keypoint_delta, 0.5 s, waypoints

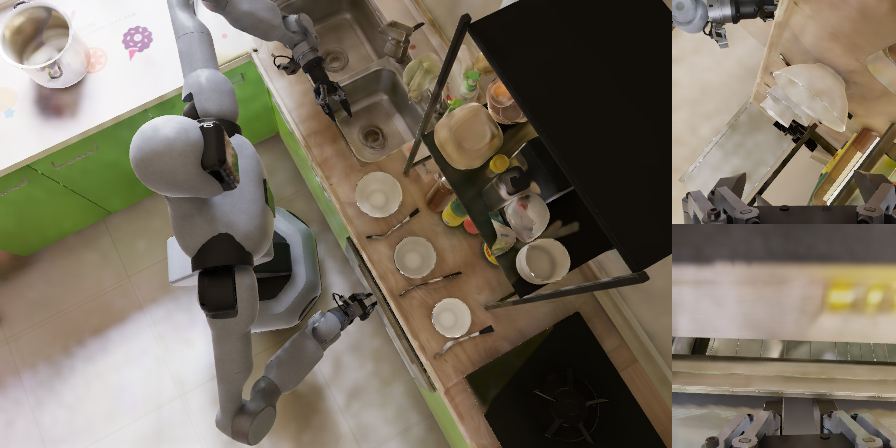R 135 1646 141, 59 72 36, 52 0 -85, 23. L 20 1306 646, 50 21 -84, 57 66 50, 86. Camera 1873, 0 97 24, 100 0 0

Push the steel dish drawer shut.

R520499509502495508507495500 L500500500503503502497497498
